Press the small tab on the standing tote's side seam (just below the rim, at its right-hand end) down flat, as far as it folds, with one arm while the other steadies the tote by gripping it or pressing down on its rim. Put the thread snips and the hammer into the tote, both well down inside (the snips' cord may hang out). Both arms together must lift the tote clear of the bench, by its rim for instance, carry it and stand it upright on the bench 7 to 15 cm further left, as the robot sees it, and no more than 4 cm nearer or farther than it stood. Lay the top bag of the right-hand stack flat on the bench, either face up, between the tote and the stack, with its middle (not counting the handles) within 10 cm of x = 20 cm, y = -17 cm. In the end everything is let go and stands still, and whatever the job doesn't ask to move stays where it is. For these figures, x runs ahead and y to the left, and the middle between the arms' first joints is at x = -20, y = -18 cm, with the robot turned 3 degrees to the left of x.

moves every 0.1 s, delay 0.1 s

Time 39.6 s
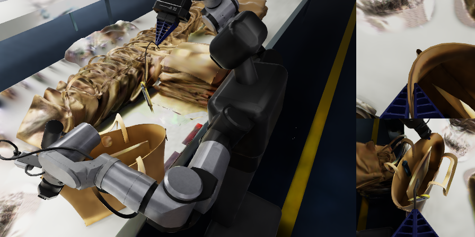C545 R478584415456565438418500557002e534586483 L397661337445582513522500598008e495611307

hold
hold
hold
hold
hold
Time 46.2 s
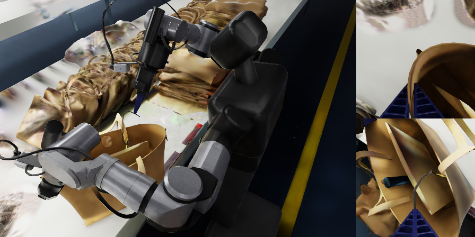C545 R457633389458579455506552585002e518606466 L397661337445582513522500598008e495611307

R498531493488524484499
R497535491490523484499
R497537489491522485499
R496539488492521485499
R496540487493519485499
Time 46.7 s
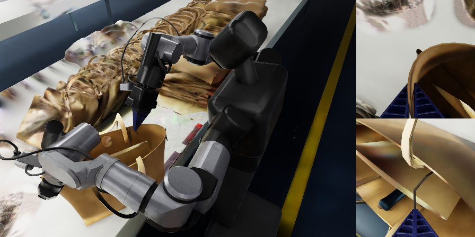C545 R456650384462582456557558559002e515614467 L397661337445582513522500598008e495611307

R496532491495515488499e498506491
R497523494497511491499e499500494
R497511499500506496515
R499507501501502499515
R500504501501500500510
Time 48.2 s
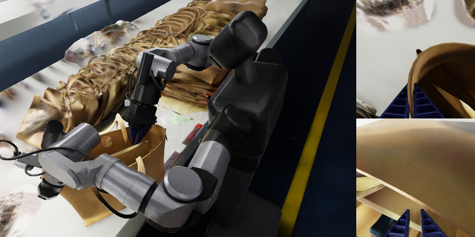C545 R455661380466584458575551542016e514617464 L397661337445582513522500598008e495611307

R510470512495498505500
R515464513494496507500
R516474509498488511500
R515487504503481514500e506496520
R515495501506476517506e505499517
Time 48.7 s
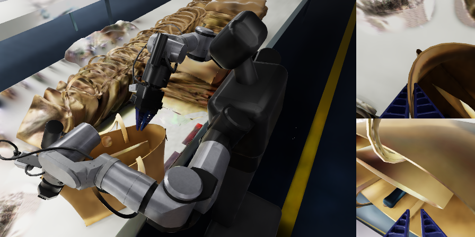C545 R460648385461577449562563547016e516616477 L397661337445582513522500598008e495611307

R515497503508472521506
R516499502508470521507
R514498502508470521500
R514498501508470521505
R514497501508470521500
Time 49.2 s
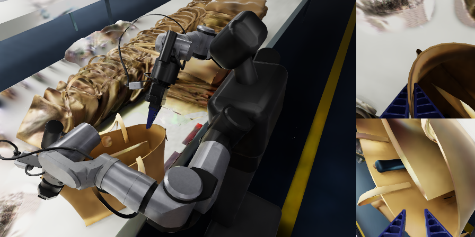C545 R468647387463570439501566576025e518618485 L397661337445582513522500598008e495611307

R514497501508470521500
R514497502508470521500
R514498502508470521506
R514498502508471521506
R514498502508471521506
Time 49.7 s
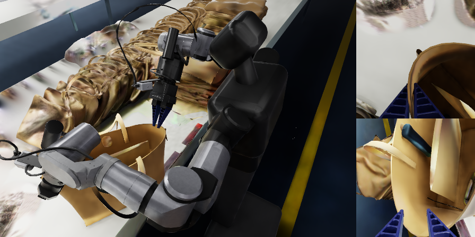C545 R475647388473567431435540565031e519622488 L397661337445582513522500598008e495611307

R515497502508470521500
R515497502507471520505
R515498501507473519500
R512499501505481514500
R510498500504487509500
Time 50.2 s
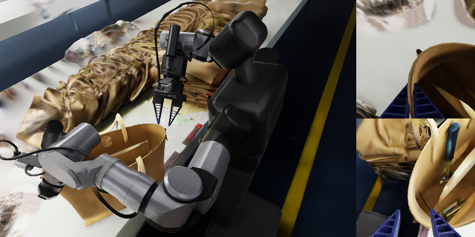C545 R482646389484569429403502524038e519623488 L397661337445582513522500598008e495611307

R505499500502493504500
R502498499
hold
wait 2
R499507492
R497515484500501500500
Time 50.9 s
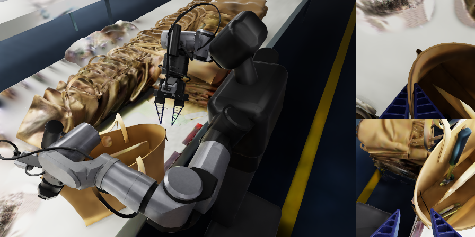C545 R484646389486570430401496515038e519624487 L397661337445582513522500598008e495611307

R495526477
R494532472500501500500
R495529477
R497523483
R497512491500500500462e499497497
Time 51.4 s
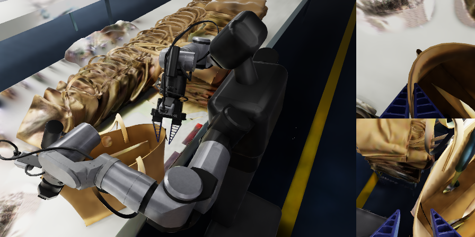C545 R481659377485569430402495517038e516628481 L397661337445582513522500598008e495611307

R500504497500500499462e501494502
R498500502500501500477
R502500500500500500489
R502500500500500500489
R502500500500499500489
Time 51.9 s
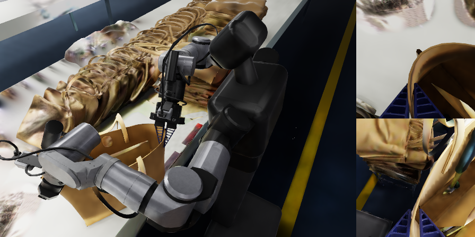C545 R480661376484569430402496518012e516628480 L398661337445582513522500598008e495611307

R502500499
R502500499
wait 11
R502492500 L499491500
R502484500 L499483500501500501493
R498475496501500501490 L495473497
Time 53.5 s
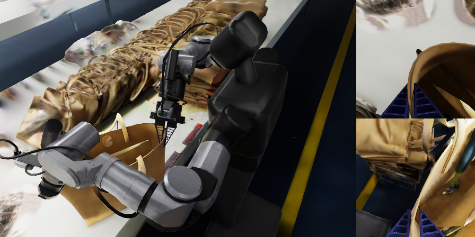C545 R481659376485569430402496518012e516626479 L398660337445583513522500597008e494611307

R495471492e500472487 L493468493
R488480482e498475478 L486478482
R481491475 L479489475
R479498471 L478497469
R479500471 L478499469
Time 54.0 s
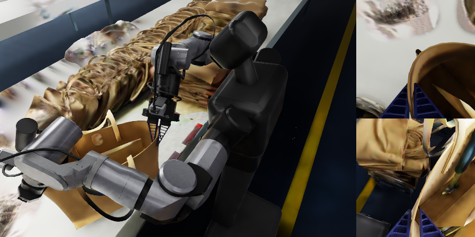C545 R476650369484570430402495518012e515618472 L393650331444582513523500597008e491609310

R483507477 L482506475
R487514483e500498479 L486513481
R494519492e500500492 L493518490
R499522498 L498521496
R501517501 L500517499
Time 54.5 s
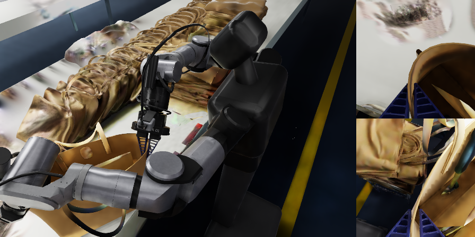C545 R468656359484569430402495518012e514617459 L385656320444582513523500597008e486609313

R501511501 L500511499
R501506500501499500529 L500504499501499501533
R501503500501499500529 L500501499501499501533
R498500500500500500522 L502502500500499499524
R496499502 L503503501500500498505
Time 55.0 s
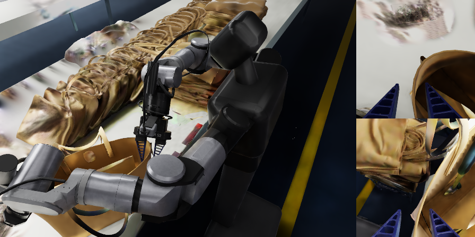C545 R469660359486570430401496516037e513620460 L384659320442581513521499598037e487609312

R496499501e501495501 L503502501
R497499501e501495501 L503503500
R497500502 L502502500
R498500501 L502502500
hold
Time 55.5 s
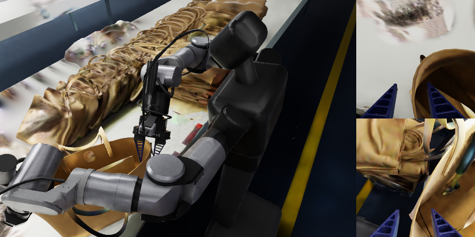C545 R468660359485570430401495516040e514619460 L385659320443581513522499598039e487609312

hold
hold
hold
hold
R501493507 L506491499
R503485513 L513482497
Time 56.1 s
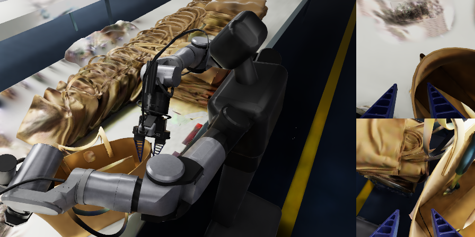C545 R468659359485570430401496517040e514618461 L386659320444582513522499598039e488609312

R506471525499501500500 L522465495500500501508
R509461534499502499500 L529453494500500501508
R509466543494510494500 L523459497501500502507
R511476545489518489500 L515471498
R512486550486523484500 L508486498
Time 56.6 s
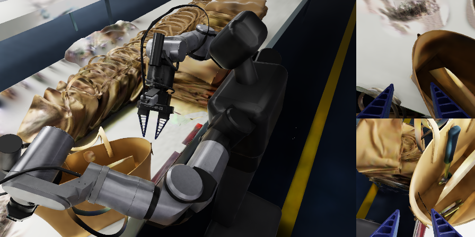C545 R471644376481567428404504529040e518613477 L397643317444582513521499598049e493610308

R514488550484525483500 L501494499
R513490552483527482506
R513490551483527482506
R512491550484527483500
R512492550484527483500
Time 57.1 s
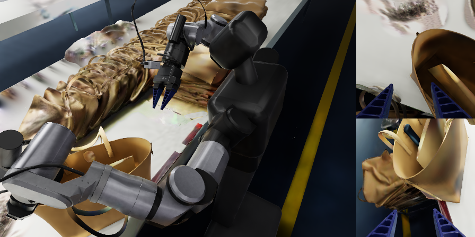C545 R476637404462553424438547563045e535616508 L398641317444582513522499598049e494610308

R512494549484526482500
R511495548484527482500
R509496546484527482500e556488520
R509498543484527483500
R507500542484528482500
